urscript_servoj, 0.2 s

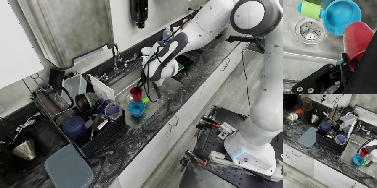R joints -26 28 21 -127 14 172 -32, 626 -51 80, 35 14 -93, -14 99 10, 6. Camera 219 557 784, 37 -59 -72, -84 -54 0
servoj([-0.4593, 0.4808, 0.3631, -2.2246, 0.2510, 3.0011, -0.5564])
rq_move(238)

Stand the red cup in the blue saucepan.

servoj([-0.5848, 0.6980, 0.4676, -2.1678, 0.2373, 3.1717, -0.7154])
rq_move(255)
